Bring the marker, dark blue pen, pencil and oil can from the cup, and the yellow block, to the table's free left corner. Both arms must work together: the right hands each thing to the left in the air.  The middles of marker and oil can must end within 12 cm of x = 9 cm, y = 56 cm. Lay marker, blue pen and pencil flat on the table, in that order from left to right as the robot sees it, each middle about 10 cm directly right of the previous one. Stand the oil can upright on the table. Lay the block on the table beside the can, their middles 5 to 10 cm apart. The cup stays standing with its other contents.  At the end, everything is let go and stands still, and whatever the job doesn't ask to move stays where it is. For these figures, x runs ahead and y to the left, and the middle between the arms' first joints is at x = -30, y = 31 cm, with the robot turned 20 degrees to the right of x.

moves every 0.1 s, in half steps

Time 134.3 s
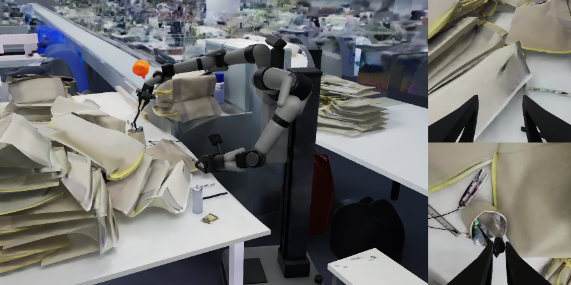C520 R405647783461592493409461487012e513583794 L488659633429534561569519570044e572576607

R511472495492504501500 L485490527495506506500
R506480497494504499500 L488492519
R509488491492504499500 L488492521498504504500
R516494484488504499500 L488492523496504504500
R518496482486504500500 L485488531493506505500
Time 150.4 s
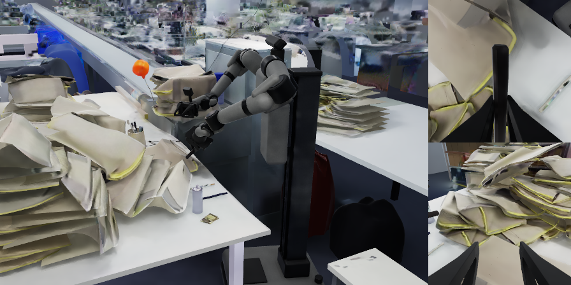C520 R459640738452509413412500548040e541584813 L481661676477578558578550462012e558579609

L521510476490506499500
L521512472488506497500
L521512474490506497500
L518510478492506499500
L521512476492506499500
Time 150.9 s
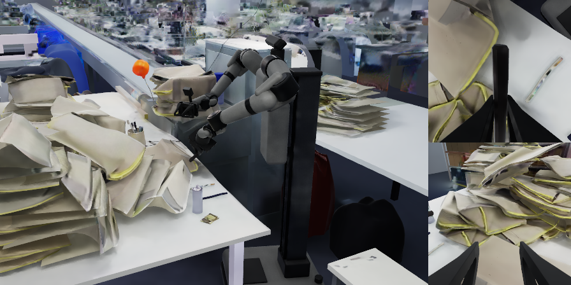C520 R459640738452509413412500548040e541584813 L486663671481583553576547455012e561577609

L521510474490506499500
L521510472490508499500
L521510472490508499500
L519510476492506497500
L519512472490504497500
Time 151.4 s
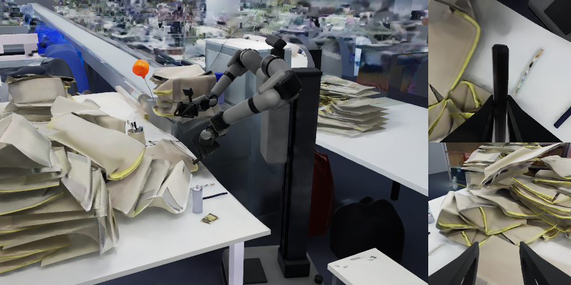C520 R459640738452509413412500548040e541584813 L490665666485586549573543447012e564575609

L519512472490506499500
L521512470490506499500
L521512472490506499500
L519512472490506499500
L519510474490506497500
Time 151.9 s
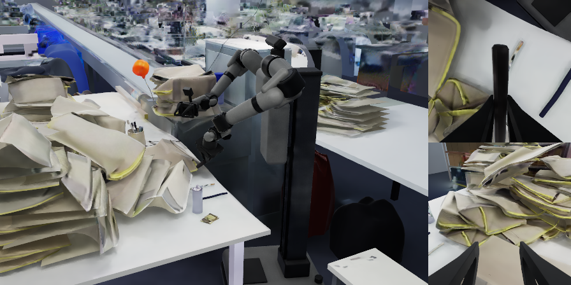C520 R459640738452509413412500548040e541584813 L494667661487589544571539441012e566574609

L521510472490506497500
L521512470490506499500
L522512468490506499500
L519510474492504499500
L517510474492504499500
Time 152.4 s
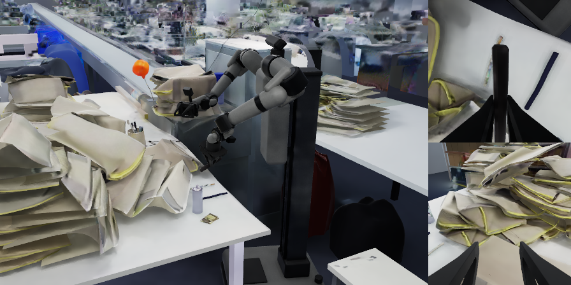C520 R459640738452509413412500548040e541584813 L498669655490592538568535435012e568572610

L521510474490506499500
L521510472490506499500
L521510472490506497500
L519510476492506497500
L519510474492506499500
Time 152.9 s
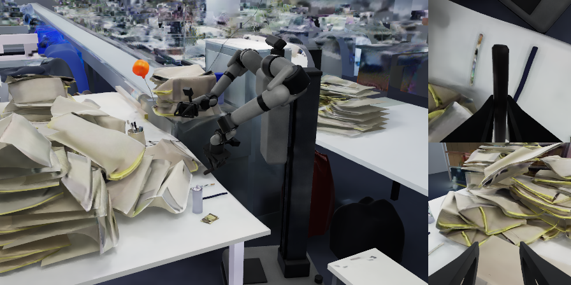C520 R459640738452509413412500548040e541584813 L503671650493595532564529429012e570571610

L519512470490506499500
L521512470490506499500
L519512472490506499500
L519510476492504499500
L512514477492504499500
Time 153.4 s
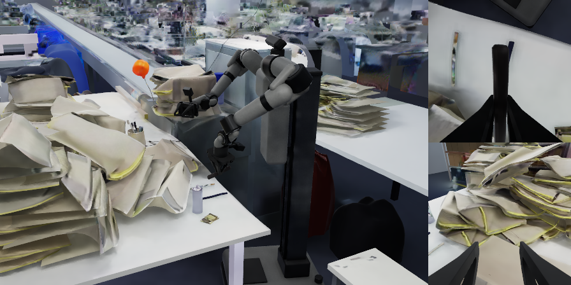C520 R459640738452509413412500548040e541584813 L507674644495597525561523424012e572570610

L511518477492506499500
L511522475492506497500
L513522475492506497500
L512520483494506497500
L508520485494506499500
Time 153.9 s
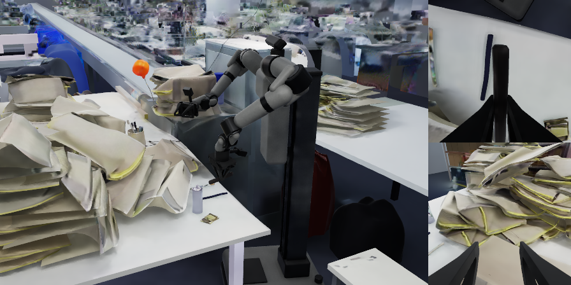C520 R459640738452509413412500548040e541584813 L509677638496598518557517419012e571571610

L506524483494506499500
L506526481492506499500
L506528481492506497500
L506524485494506497500
L506524481492506497500
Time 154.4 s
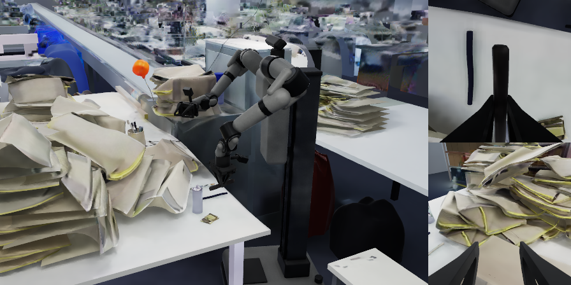C520 R459640738452509413412500548040e541584813 L509683633498599512553511416012e569573609

L506524481492506499500
L506526479492508499500
L506528479492508499500
L506524483494506499500
L505522487494504497500
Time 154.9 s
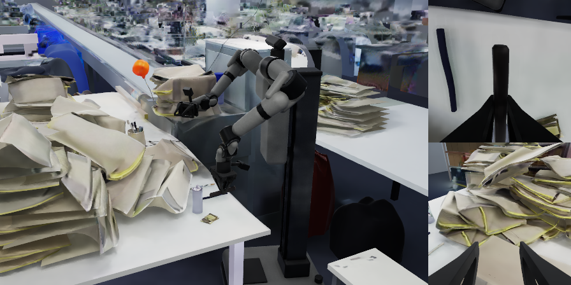C520 R459640738452509413412500548040e541584813 L510688629499600505548505412012e567575609

L505522488494504497500
L505522488494504499500
L505522487
L506520485496502498500
L503518488
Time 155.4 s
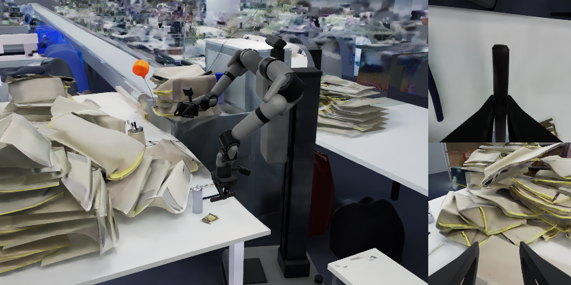C520 R459640738452509413412500548040e541584813 L511692626500600501546501411012e566578608

L503514494498504500500
L503512494
L502512496
L502514496
L502514496
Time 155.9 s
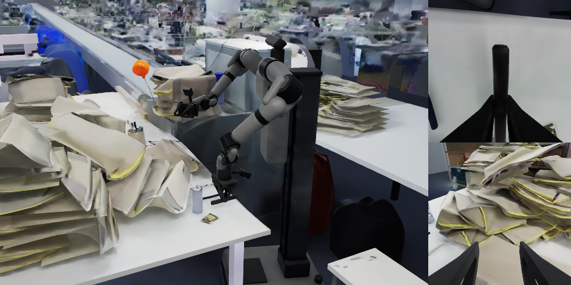C520 R459640738452509413412500548040e541584813 L512695625500600501544501410012e565579608

L501512494
L501512494
L500512496
L500512496498500500500
L500510496
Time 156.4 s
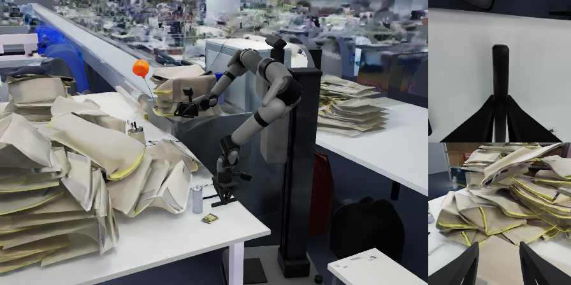C520 R459640738452509413412500548040e541584813 L512697624500600501544501410012e564580608

L500510496
L503512494
L503514494
L502512496
L500508498
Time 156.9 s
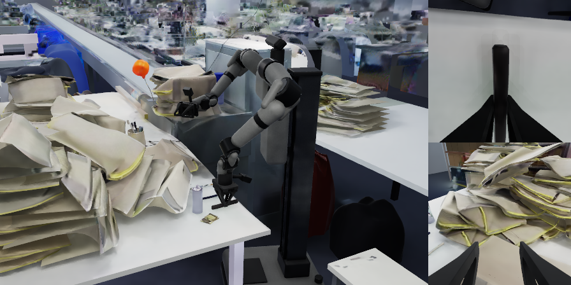C520 R459640738452509413412500548040e541584813 L512699624500600500544500410012e563581608

L498504498
hold
hold
L500502498500500500523
L500502498500500500523
L500502500500500500516
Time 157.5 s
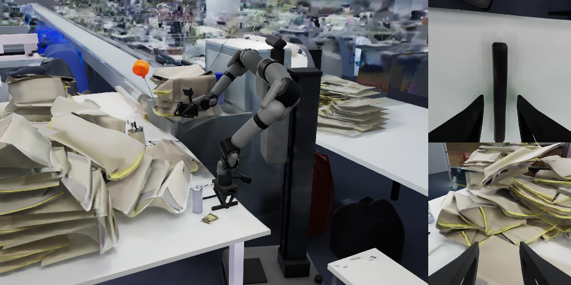C520 R459640738452509413412500548040e541584813 L512699623501600500544500410033e563581608

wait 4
L500492500
L500486500
L500476502
L500468502
L500464504
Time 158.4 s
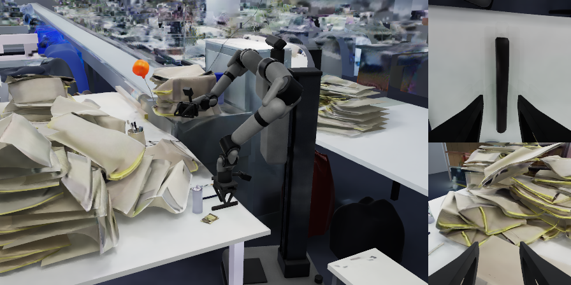C520 R459640738452509413412500548040e541584813 L511696624500600500544500410034e564580608

L500466502
L500466504
L501466506
L499466508
L499466506
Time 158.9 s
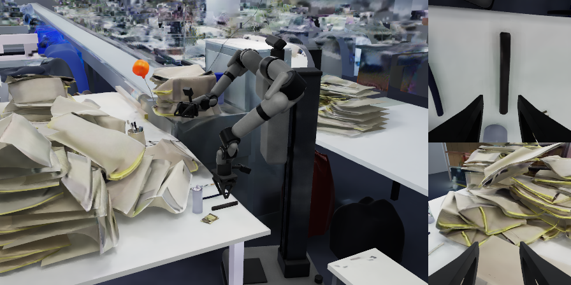C520 R459640738452509413412500548040e541584813 L511688625500600500544500410034e567575609

L499466506
L500472504
L497472506
L499470508
L497472506
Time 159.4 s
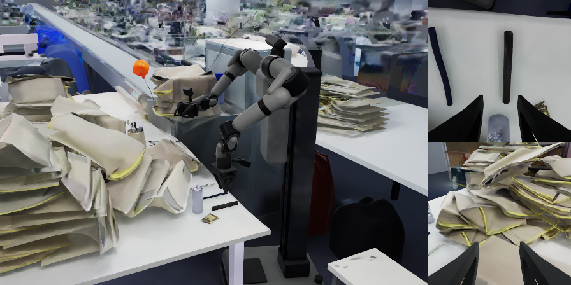C520 R459640738452509413412500548040e541584813 L511682626500600500544500410034e569573610

L498484502
L502494500
L502496502
L502496502
L502496502
L502496502
L502496502
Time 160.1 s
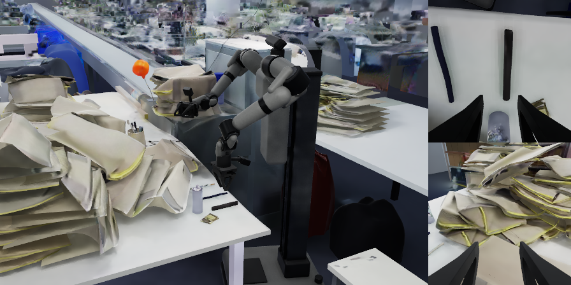C520 R459640738452509413412500548040e541584813 L511681626500600500544500410034e570572610

hold
hold
hold
hold
hold
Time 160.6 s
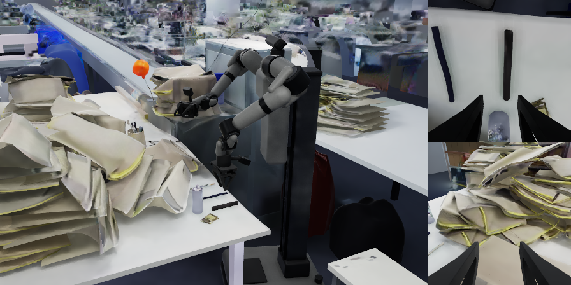C520 R459640738452509413412500548040e541584813 L511681626500600500544500410034e570572610

hold
hold
hold
hold
hold
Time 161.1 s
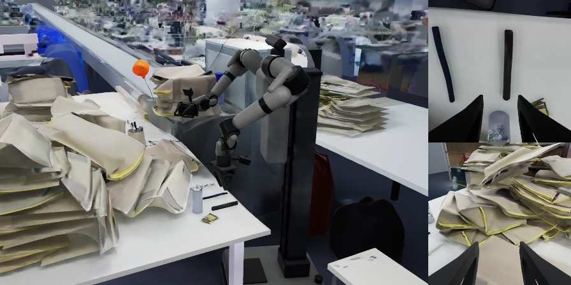C520 R459640738452509413412500548040e541584813 L511681626500600500544500410034e570572610

hold
hold
hold
hold
hold
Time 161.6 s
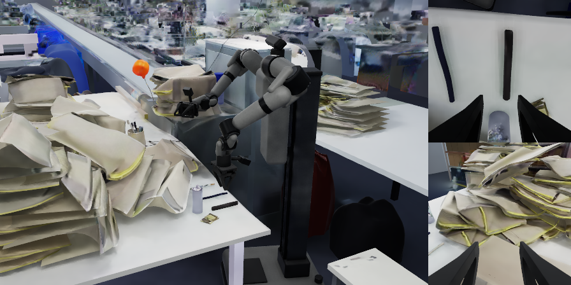C520 R459640738452509413412500548040e541584813 L511681626500600500544500410034e570572610

done
